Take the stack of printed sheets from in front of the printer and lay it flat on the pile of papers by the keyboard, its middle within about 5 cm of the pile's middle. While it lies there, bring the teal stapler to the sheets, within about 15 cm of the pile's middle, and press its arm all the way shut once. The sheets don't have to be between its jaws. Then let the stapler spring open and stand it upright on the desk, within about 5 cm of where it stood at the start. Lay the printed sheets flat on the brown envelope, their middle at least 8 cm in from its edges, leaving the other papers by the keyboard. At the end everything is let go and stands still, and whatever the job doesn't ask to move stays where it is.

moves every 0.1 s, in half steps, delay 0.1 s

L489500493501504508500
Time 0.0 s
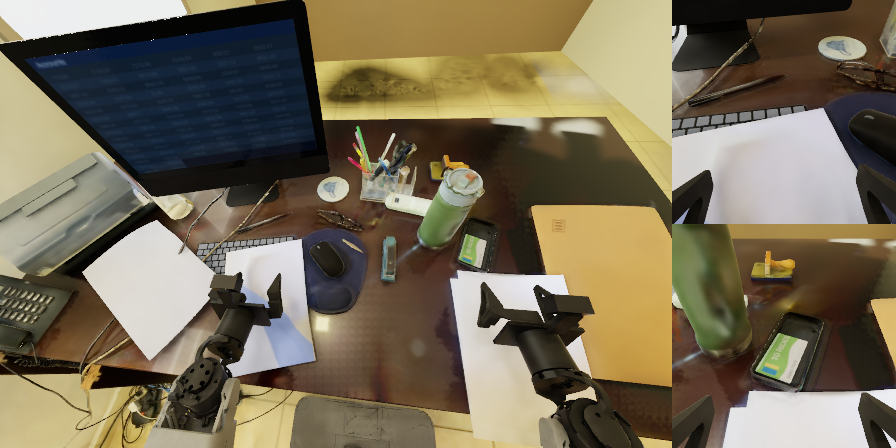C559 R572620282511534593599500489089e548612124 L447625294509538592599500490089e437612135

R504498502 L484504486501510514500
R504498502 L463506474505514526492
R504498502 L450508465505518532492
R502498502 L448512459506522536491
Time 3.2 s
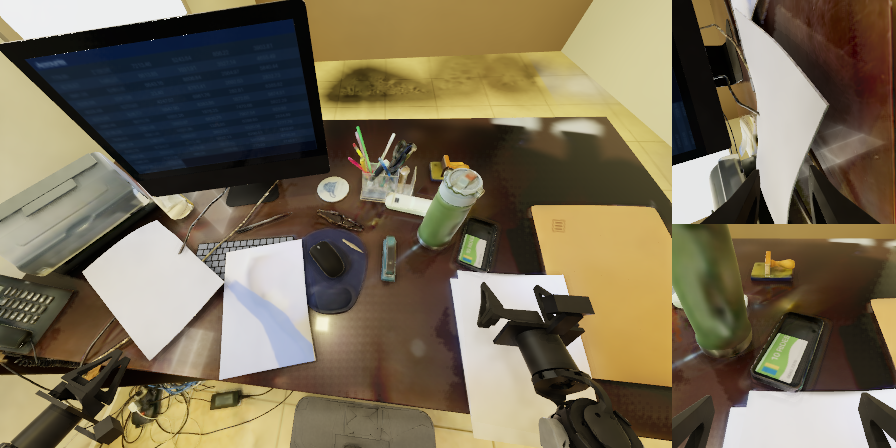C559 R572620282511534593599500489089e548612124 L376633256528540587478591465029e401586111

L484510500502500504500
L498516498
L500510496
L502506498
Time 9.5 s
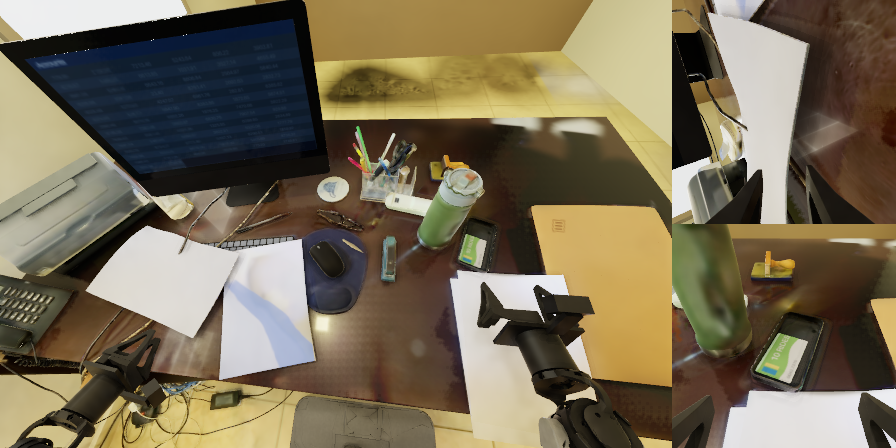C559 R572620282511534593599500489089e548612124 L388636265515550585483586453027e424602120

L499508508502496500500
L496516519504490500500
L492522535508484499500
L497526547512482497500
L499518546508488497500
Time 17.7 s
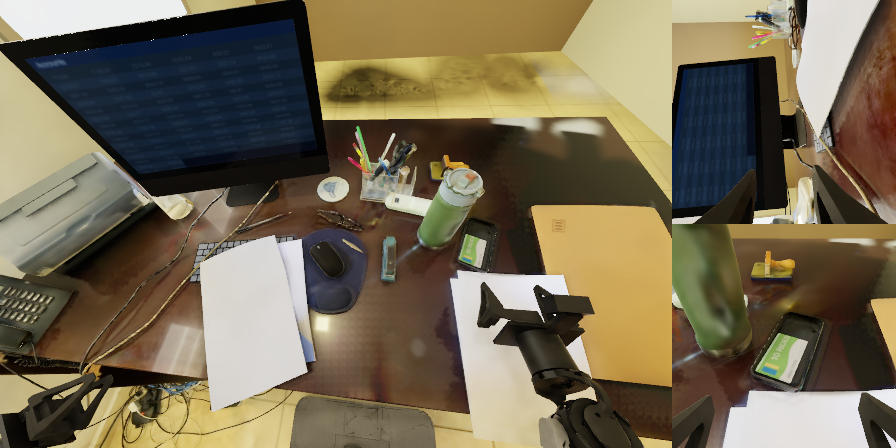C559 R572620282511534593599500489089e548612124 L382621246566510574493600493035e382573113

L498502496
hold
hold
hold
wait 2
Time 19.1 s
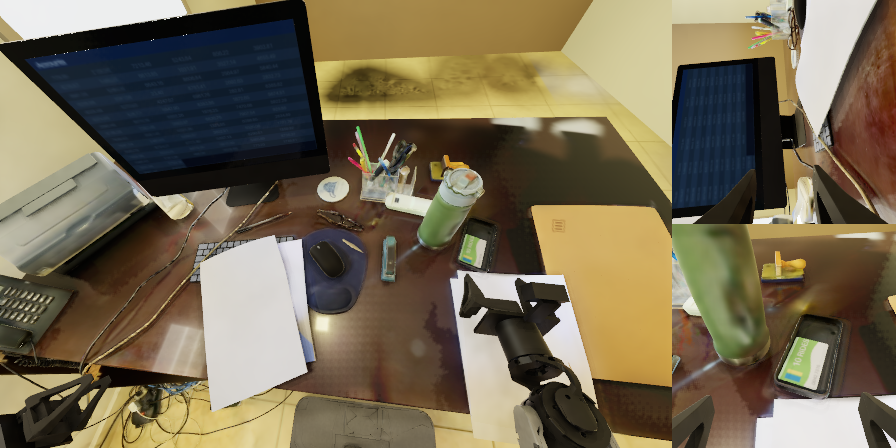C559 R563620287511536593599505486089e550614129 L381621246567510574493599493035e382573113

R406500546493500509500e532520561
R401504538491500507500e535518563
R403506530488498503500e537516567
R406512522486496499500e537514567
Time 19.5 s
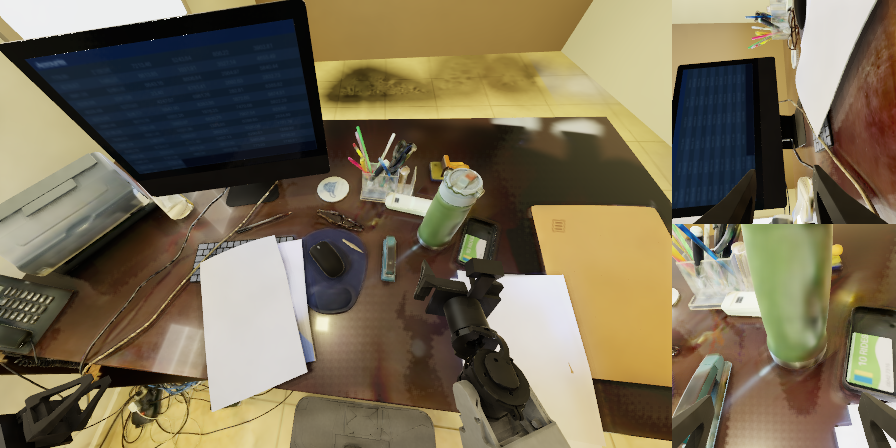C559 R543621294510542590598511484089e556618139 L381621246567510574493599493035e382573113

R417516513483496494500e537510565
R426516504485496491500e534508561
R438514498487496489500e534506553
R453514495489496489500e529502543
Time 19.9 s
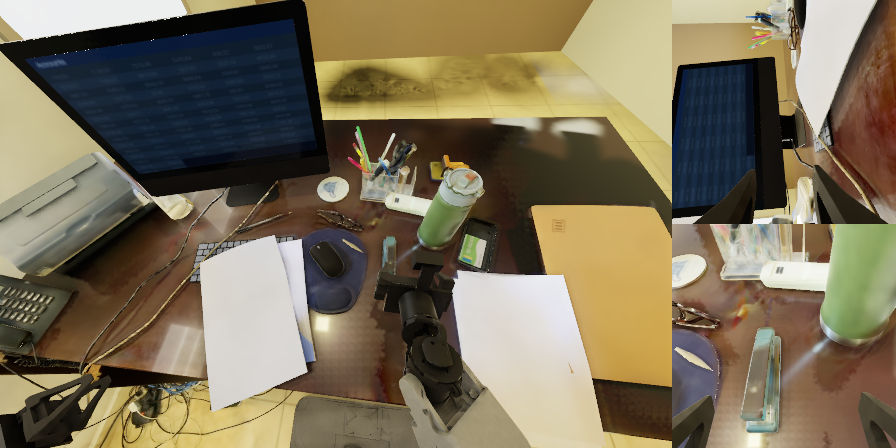C559 R526625294509552585599506486089e562620150 L381621246567510574493599493035e382573113

R469512495491496491500e522502534
R486508499495498494500e514500521
R496504500e507500509
hold
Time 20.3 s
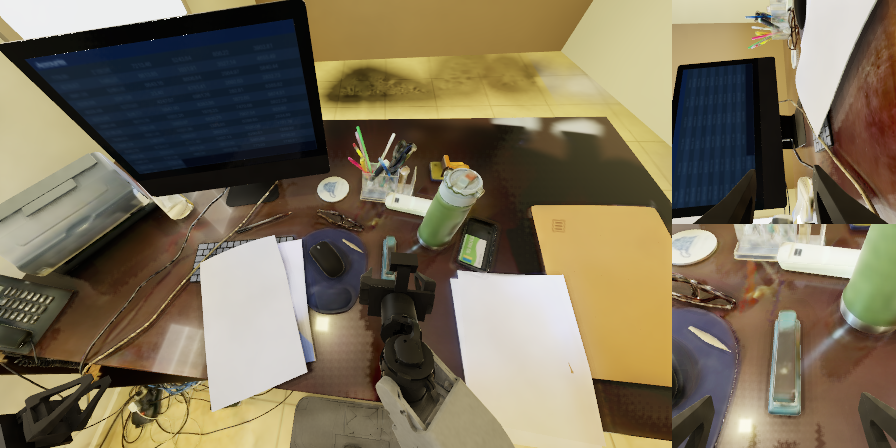C559 R519627293510556582599501488089e565620156 L381621246567510574493599493035e382573113

hold
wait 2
R501508506500500500492
R501514514500500500492
R502524524500500500479e466504500
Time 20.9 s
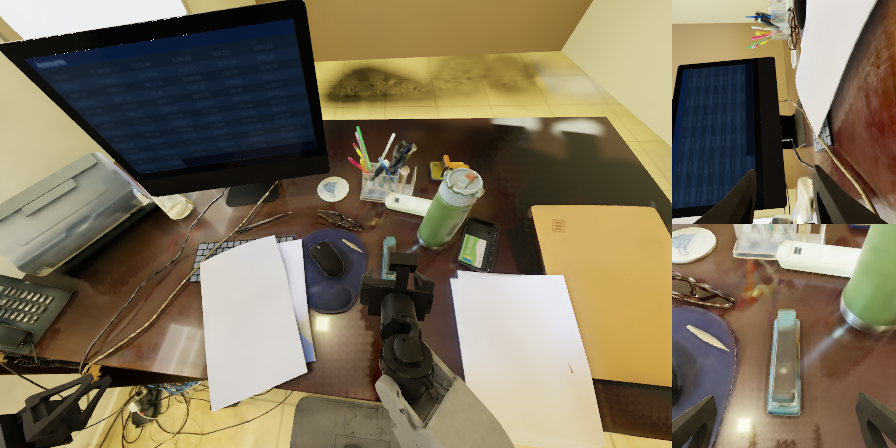C559 R520628294510556582599500487083e565620156 L381621246567510574493599493035e382573113

R503528530500500500484e456506501
R505532532500504500475
R497536528498500502485
R500532534500500500479
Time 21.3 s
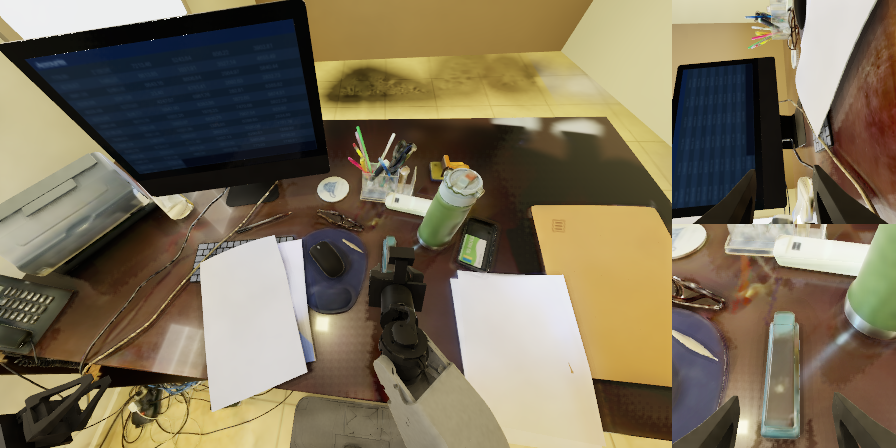C559 R520634299510557582599500487052e560621158 L381621246567510574493599493035e382573113

R504524542500500500488e474504523
R503514528500500500460e473504513
R499502510500502502465
R494498501500500500479
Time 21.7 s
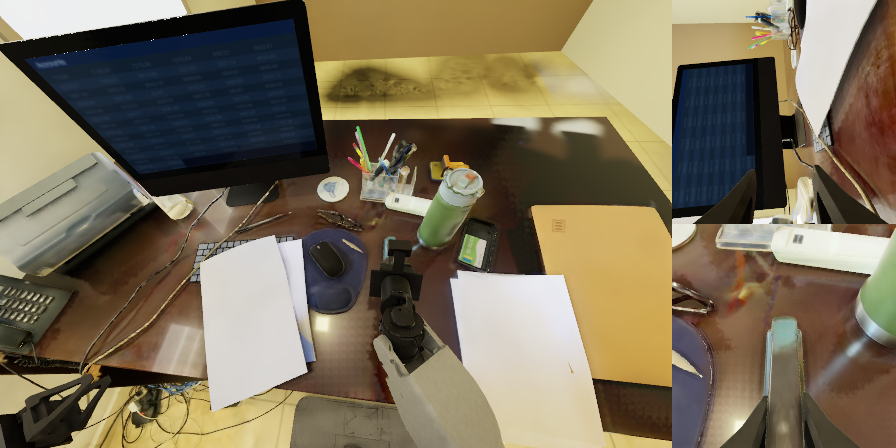C559 R522639305510557582599500487020e558621161 L381621246567510574493599493035e382573113

R498498500500500500481
R498498500502500500481
R498498500502500500481
R496484498
R496468498
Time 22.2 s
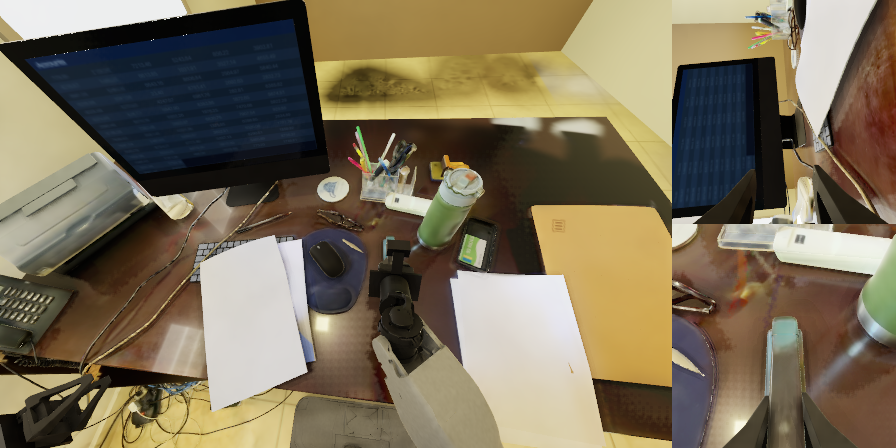C559 R521639305511557582599500488019e557622161 L381621246567510574493599493035e382573113

R494440497
R492422497
R494442501e470502499
R496472502e476500498
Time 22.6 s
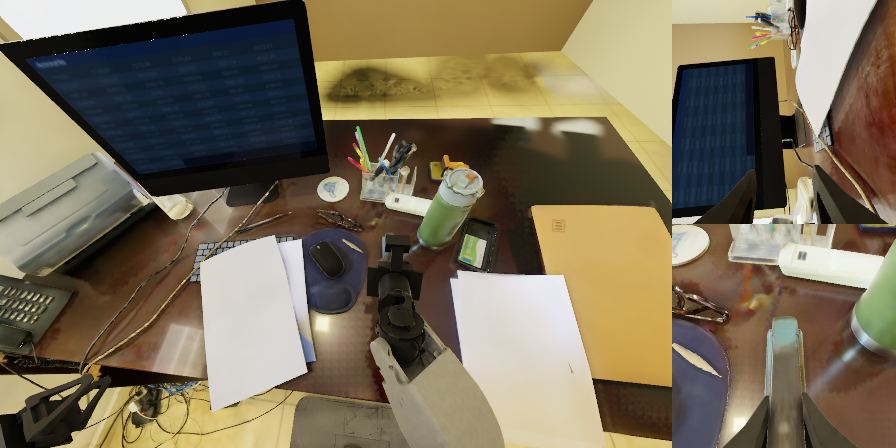C559 R520630303510557581599499488019e555622161 L381621246567510574493599493035e382573113

R502494502
hold
hold
R502496502
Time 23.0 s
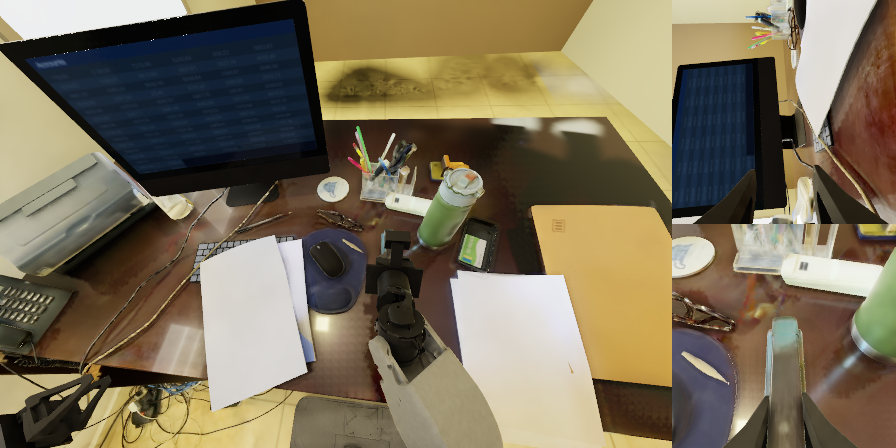C559 R519628304510557582599500488019e552622161 L381621246567510574493599493035e382573113

R502496502
R502496502
hold
R479492494500492500490
R457486488500484500490
R436480483502478500490
R428478481502476500490
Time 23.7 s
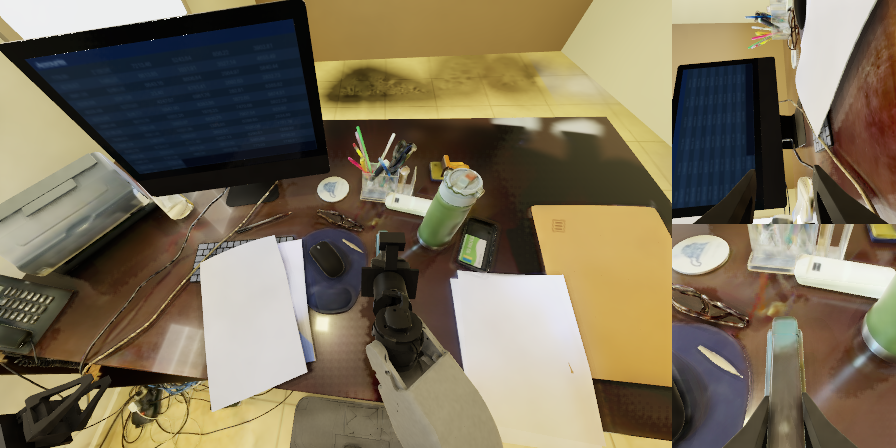C559 R514626302505557582600500494019e553622161 L381621246567510574493599493035e382573113

R432476483502476498490
R457482490502484498490
R457486490502484498490
R444490486502480498490
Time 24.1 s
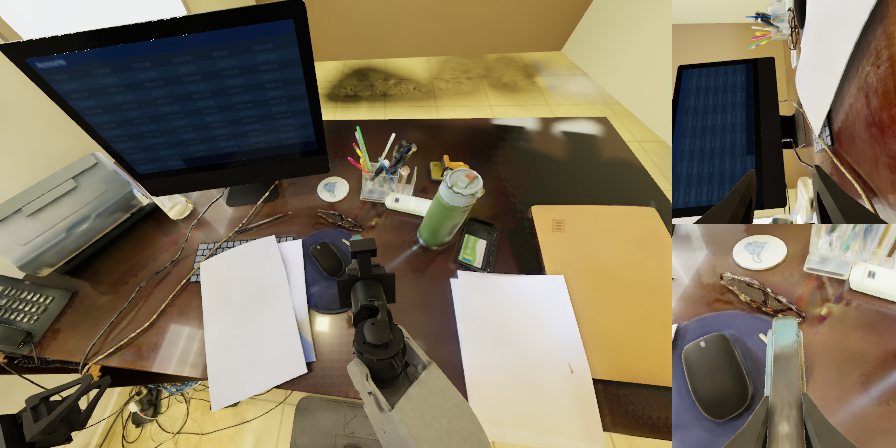C559 R502623298493556583600500508019e556622162 L381621246567510574493599493035e382573113

R428488481502474498490
R448490487500482500490e529498529
R457494490502484498490e536498534
R449496489502480498490
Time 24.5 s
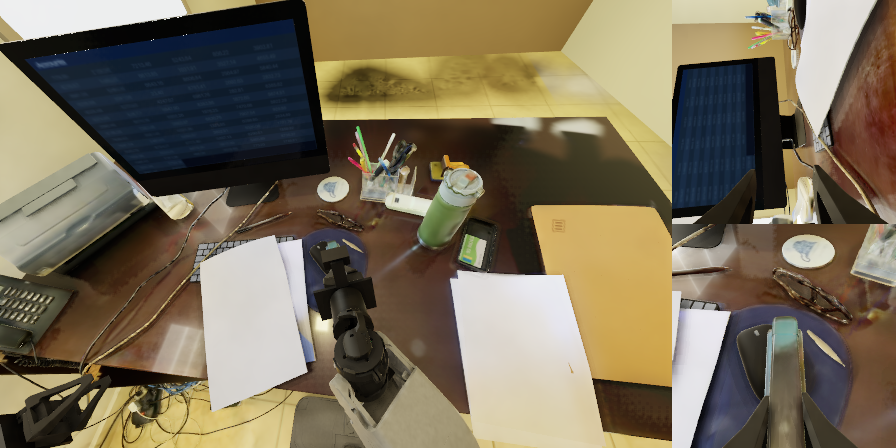C559 R489622294482556581597500522019e559622166 L381621246567510574493599493035e382573113

R434498487504476498490
R451504489500484498490
R453504489500484498490e526494540
R446504487502480498490e531492551
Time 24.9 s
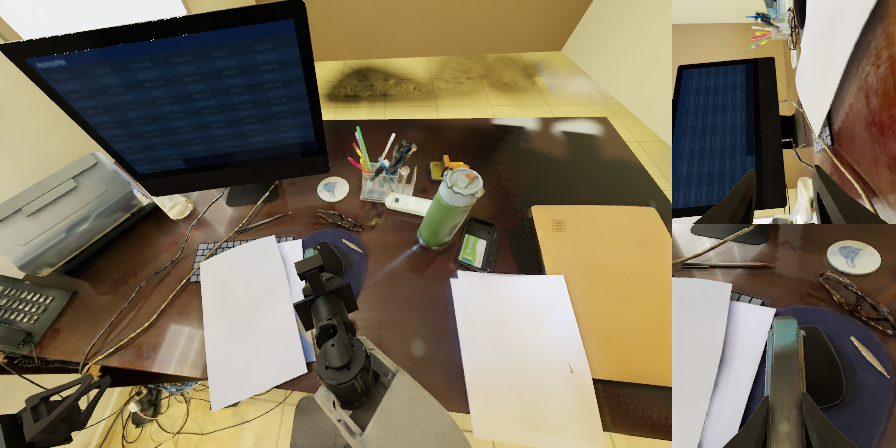C559 R479622291472555578594498535019e564621171 L381621246567510574493599493035e382573113

R428502485502474500490
R459504496502484498490
R457504492502484498490e516492543
R440502488502480498490e516490555
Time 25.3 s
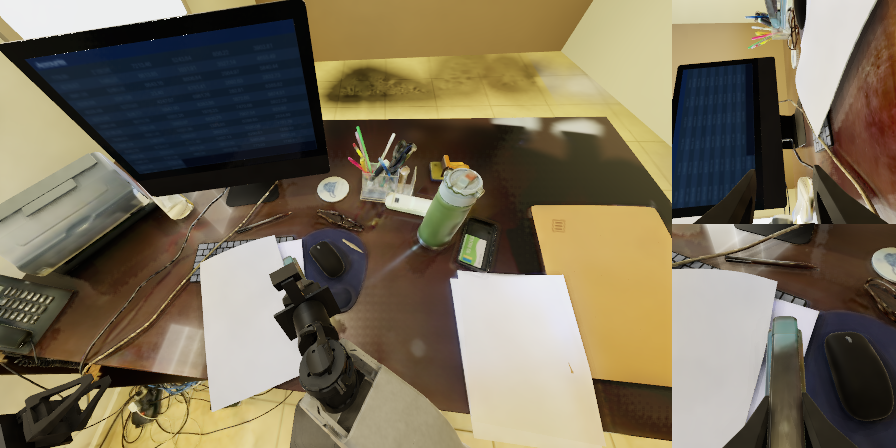C559 R468622288462555574588497547019e567620178 L381621246567510574493599493035e382573113

R428504483502474498490
R457502494502484498490
R457500496502486500490
R443502490502482500490e502488556
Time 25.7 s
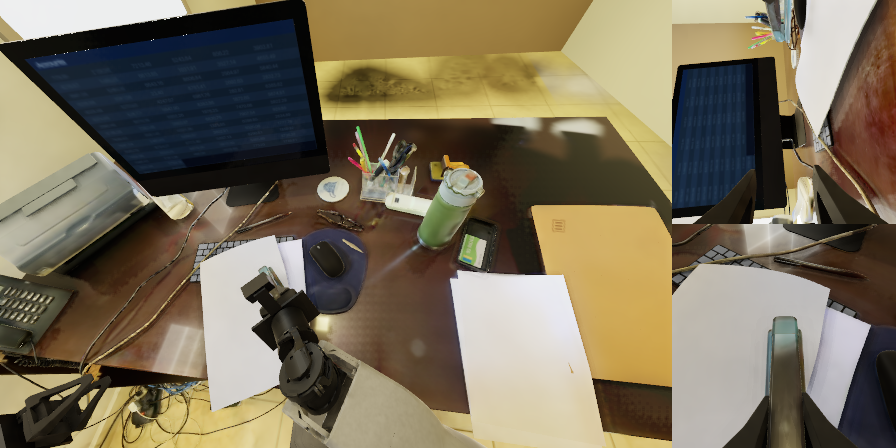C559 R457623284452555568580497559019e569618187 L381621246567510574493599493035e382573113

R422502482502474500490e499484570
R447498491500482500490
R466504505504490500490
R466518502502490498490
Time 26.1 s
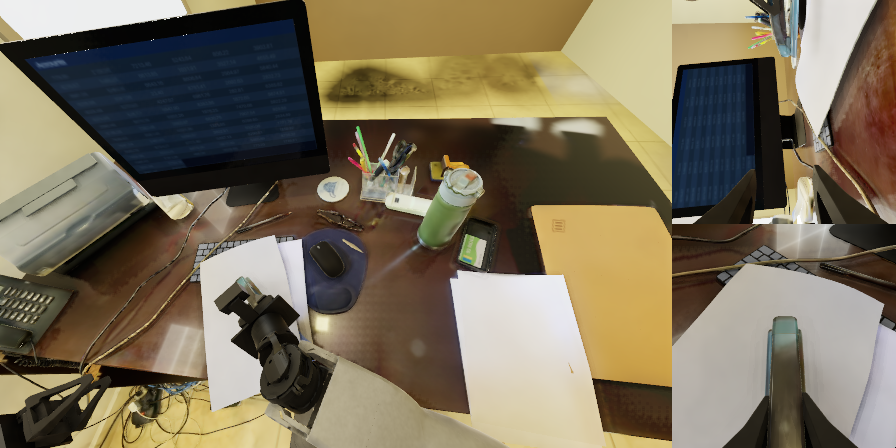C559 R445624280443555561572496570019e569617196 L381621246567510574493599493035e382573113

R461526490500486498490e500486542
R467518491500490500490e504486540
R484512504
R501518514
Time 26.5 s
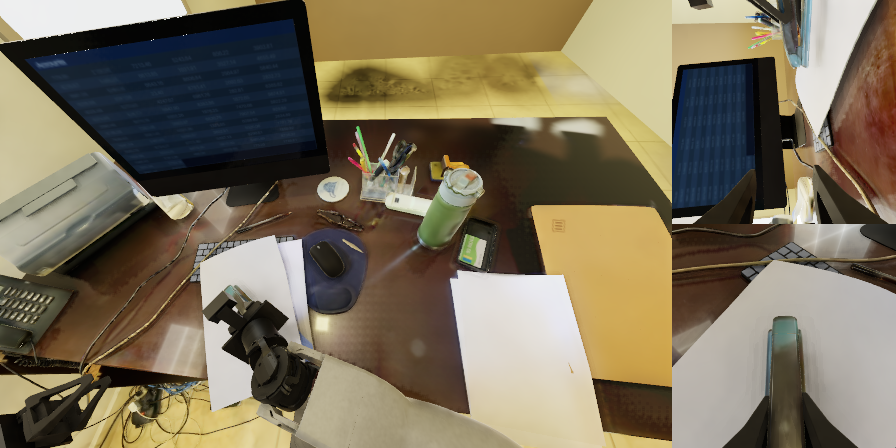C559 R438629278438555557566496575019e569615201 L381621246567510574493599493035e382573113

R503522508
R502520504
R500518500e509494513
R500520500e510492515
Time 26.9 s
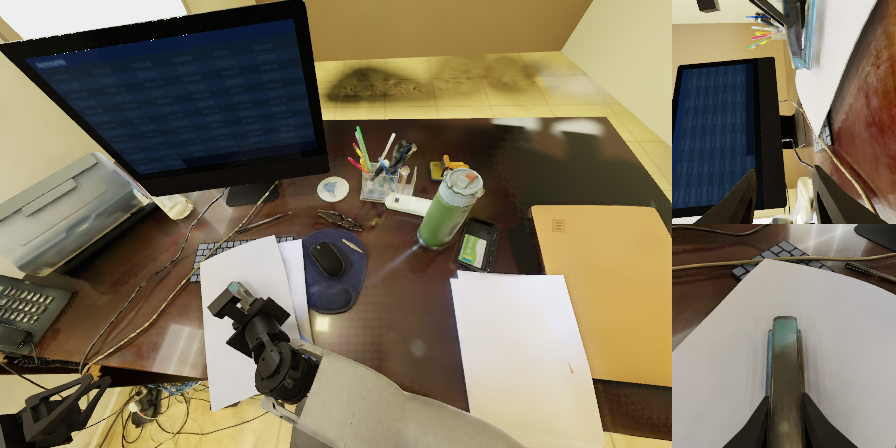C559 R438631279439554558567495574019e569615202 L381621246567510574493599493035e382573113

R502520504
R505512510
R503506506
R502504504
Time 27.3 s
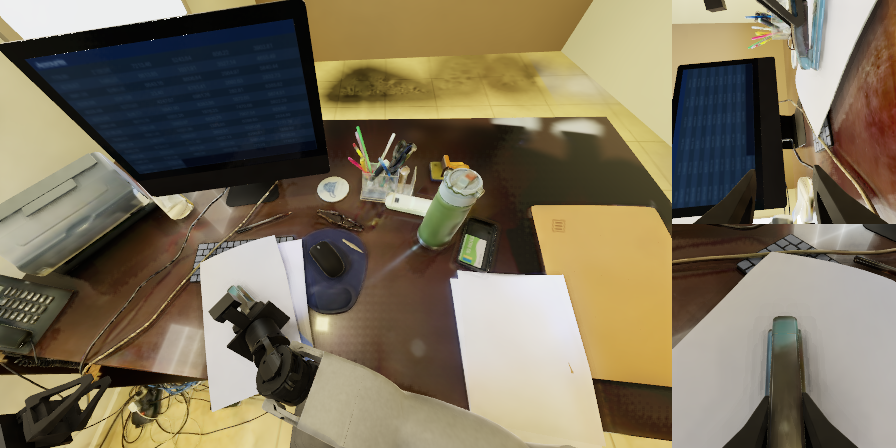C559 R438634278438554557566496575019e570614203 L381621246567510574493599493035e382573113

R502504504
R502504504
R502504504
R502504502
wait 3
R504512498502500502490
R506520495504500504490
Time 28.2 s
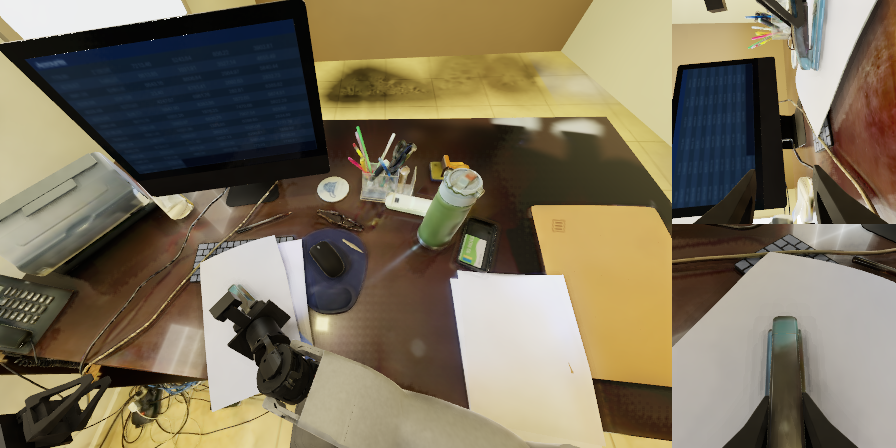C559 R438634279438553558566496575019e570614203 L381621246567510574493599493035e382573113

R511540493507500505490
R517556488507498507490
R515548490
R519552488500500500490
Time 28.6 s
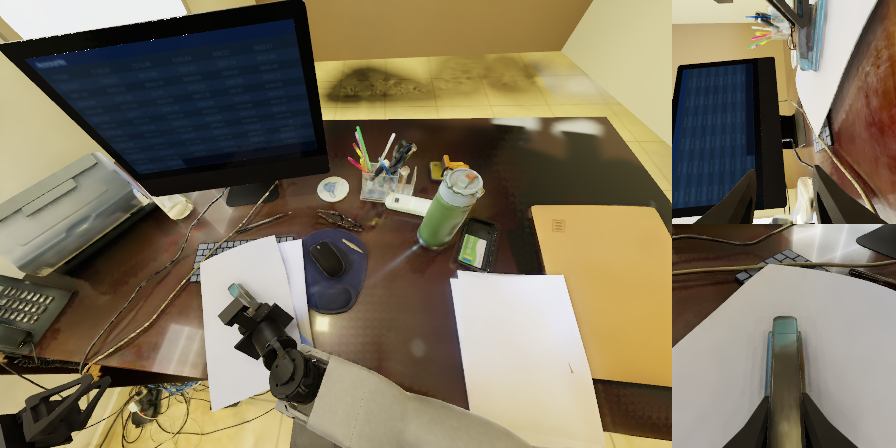C559 R438636279434544561566496575019e573614202 L381621246567510574493599493035e382573113

R519560486502500500490
R520566484502500500490
R520560484497502494490
R520564484493500493490
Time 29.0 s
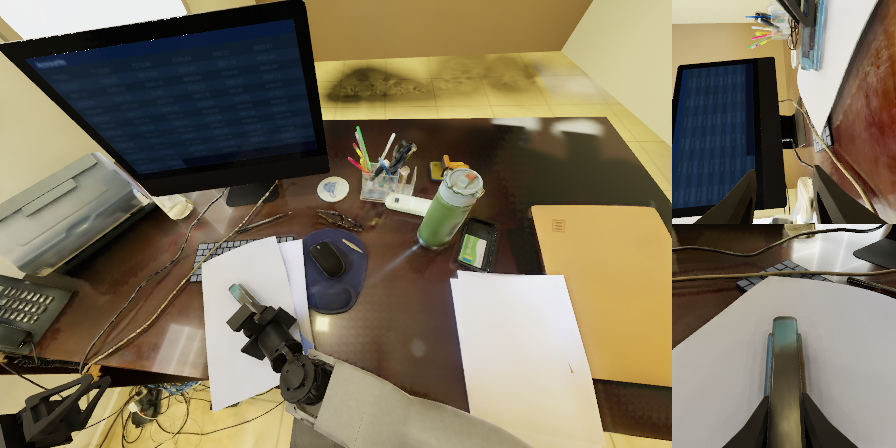C559 R438637279431536563566496575019e575614200 L381621246567510574493599493035e382573113

R522570482493500493490
R524574481495500492490
R526580479493500491490
R526584477493500489490
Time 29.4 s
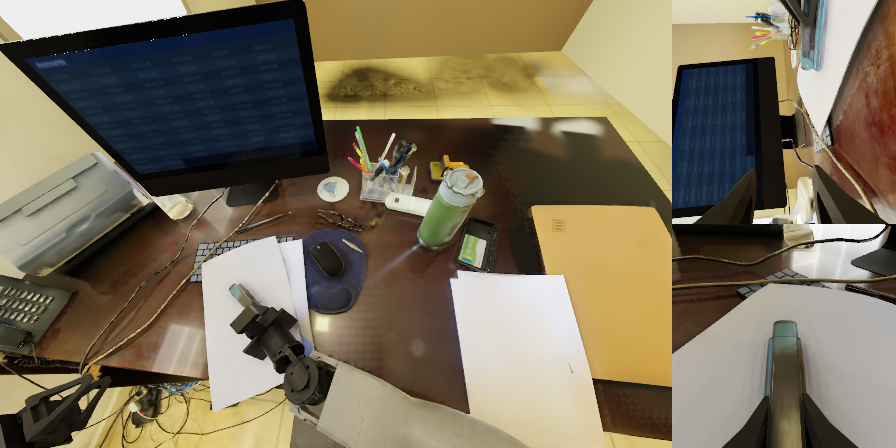C559 R438637280430530564566496575019e575614200 L381621246567510574493599493035e382573113

R528588477491500487490
R528590477490500485490
R528590477488502483490
R528590477486502483490
